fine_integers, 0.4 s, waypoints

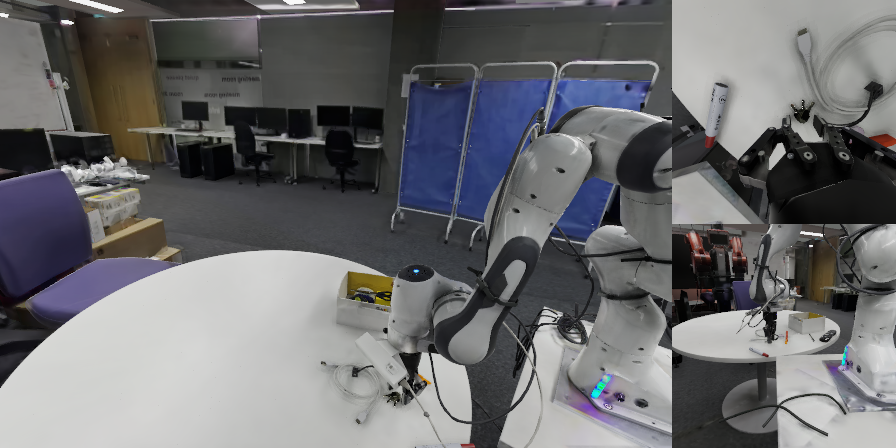R 377 322 16, 1 -2 -100, 94 -33 1, 44. Camera 147 882 681, 58 -73 -37, -77 -63 4
37732,32206,1562,25440,18116,-22,4358

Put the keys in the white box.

38149,32839,1183,25464,18444,-30,3956
